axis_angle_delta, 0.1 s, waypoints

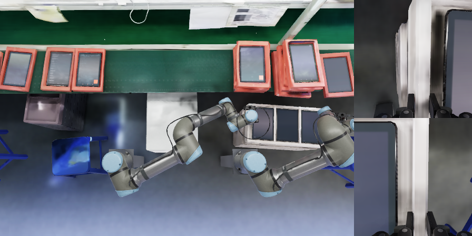R 244 -1059 -199, 9 0 -100, -6 -100 0, 19. L 291 -488 -208, 4 -21 -98, -5 -98 20, 21. Camera 10 14 1652, 16 1 -99, 0 -100 -2

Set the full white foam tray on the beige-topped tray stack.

right position: 0.0 -0.2 0.0; rotation: -0.13 -0.15 -0.98 0.1; gripper: 0.0
left position: 0.0 -0.2 0.1; rotation: -0.83 0.10 -0.55 0.1; gripper: 0.0
